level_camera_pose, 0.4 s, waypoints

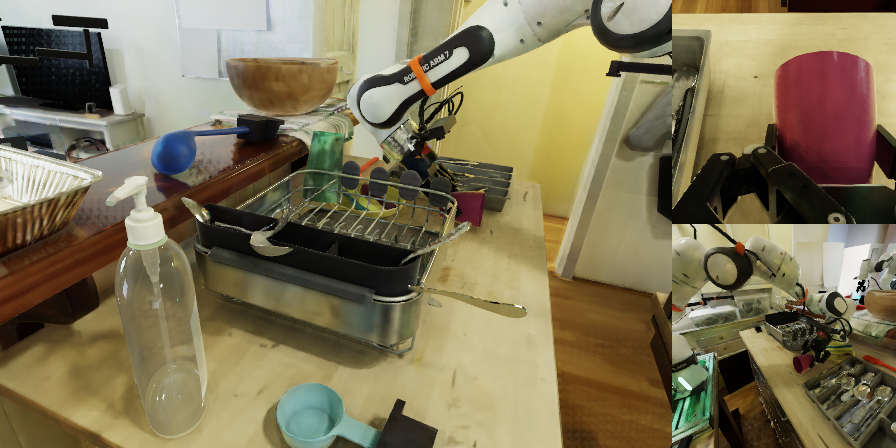R 281 351 811, 68 66 -31, -41 -1 -91, 65. Camera 389, 1 44 90, 100 -3 0
R570588453568566469459499409065

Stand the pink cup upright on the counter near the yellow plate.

R570588453568566469459500409025
